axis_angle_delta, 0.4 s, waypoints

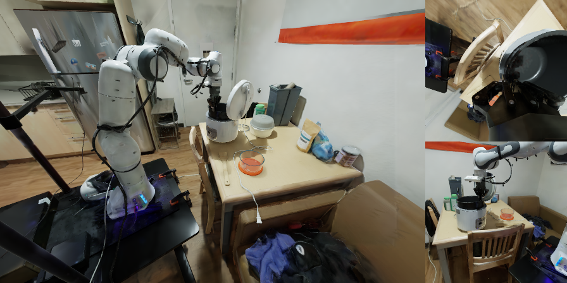R 598 218 279, -6 -2 -100, 94 33 -6, 9. Camera 65 -611 675, 44 70 -56, 85 -53 0

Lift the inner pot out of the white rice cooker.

position: 0.3 0.3 8.1; rotation: -0.35 0.94 0.01 7.7; gripper: 0.0
